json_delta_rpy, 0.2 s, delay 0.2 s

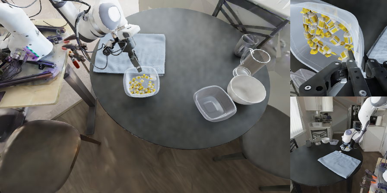R 570 -209 80, 36 -43 -82, -5 88 -48, 16. Camera 559 -665 659, 4 45 -89, 100 -8 1

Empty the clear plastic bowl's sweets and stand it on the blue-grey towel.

{"arm": {"position": {"x": -0.4, "y": 0.0, "z": 0.4}, "grip": 0.00}}
